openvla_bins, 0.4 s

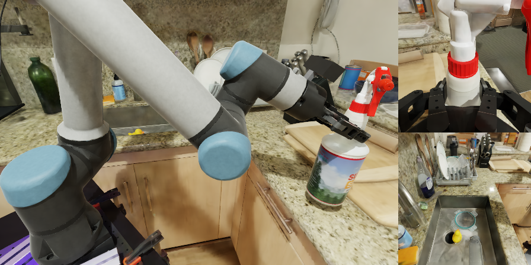R 322 -7 414, 88 45 14, -10 48 -87, 43. Camera 413, -1 -88 -48

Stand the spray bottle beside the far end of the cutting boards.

116 85 206 128 83 104 8
